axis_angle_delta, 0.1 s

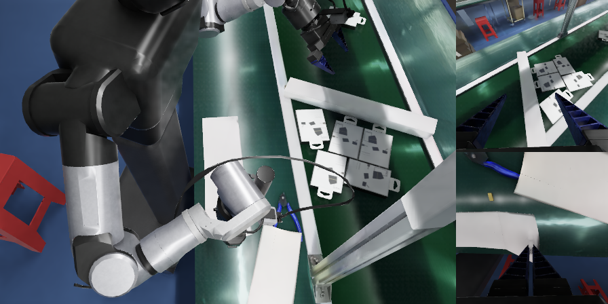R 252 -228 75, -4 5 -100, 34 -94 -6, 8. L 437 330 221, 79 -18 -59, -26 -96 -5, 103. Camera 329 -488 951, -15 49 -86, 96 28 0

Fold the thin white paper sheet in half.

right position: -0.7 2.5 5.1; rotation: 0.98 0.11 0.18 3.1; gripper: 0.0
